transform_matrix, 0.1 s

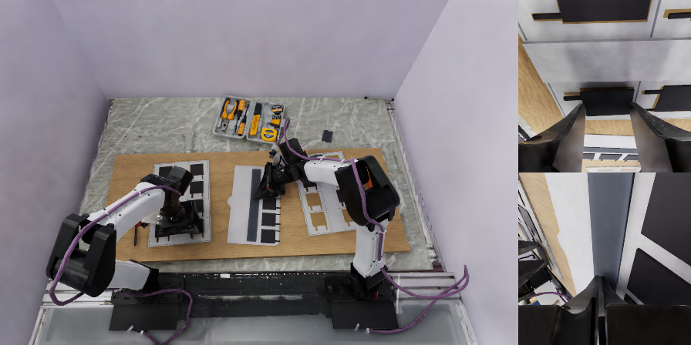R 292 -7 32, 3 74 -67, -2 -67 -74, 0. L 189 188 38, -2 -5 -100, 99 10 -3, 43. Camera -164 10 964, 50 -2 -86, -1 -100 2
right matrix: 0.999 -0.021 0.030 0.292 -0.037 -0.668 0.744 -0.007 0.004 -0.744 -0.668 0.032; gripper: 0.000
left matrix: -0.101 0.995 -0.024 0.189 0.994 0.100 -0.047 0.188 -0.045 -0.029 -0.999 0.038; gripper: 0.043

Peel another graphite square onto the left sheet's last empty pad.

right matrix: 0.999 -0.027 0.036 0.292 -0.045 -0.693 0.720 -0.012 0.005 -0.721 -0.693 0.025
left matrix: -0.104 0.995 -0.009 0.191 0.993 0.103 -0.058 0.185 -0.057 -0.015 -0.998 0.037; gripper: 0.033
